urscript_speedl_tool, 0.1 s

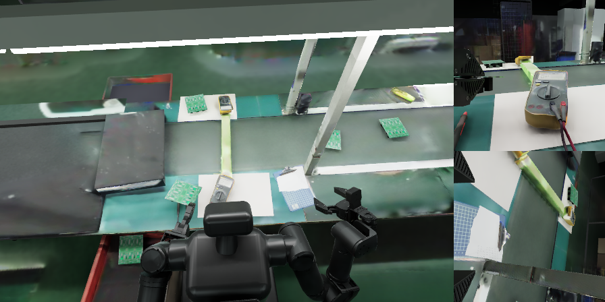R 413 1088 490, -39 56 73, 89 3 45, 108. L -183 1204 480, 22 25 94, -6 97 -24, 2. Camera 1319, -1 83 55, 100 1 0

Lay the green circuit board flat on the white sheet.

speedl(in_tool([0.000, 0.000, 0.000, 0.00, 0.00, 0.00]), a=5) # right
rq_move(0) # right
speedl(in_tool([0.011, -0.018, 0.015, 0.08, 0.02, -0.05]), a=5) # left
rq_move(255) # left
